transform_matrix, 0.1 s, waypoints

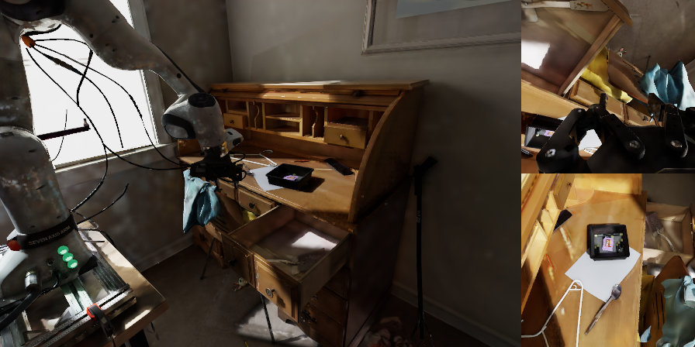R 487 -157 467, 33 22 -92, -55 84 0, 58. Camera -43 -804 847, 69 62 -38, 65 -76 -6
matrix: -0.767 -0.550 0.331 0.487 -0.503 0.835 0.222 -0.157 -0.398 0.004 -0.917 0.467; gripper: 0.058

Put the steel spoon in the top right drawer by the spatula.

matrix: -0.789 -0.525 0.319 0.583 -0.508 0.850 0.140 -0.139 -0.344 -0.052 -0.937 0.467
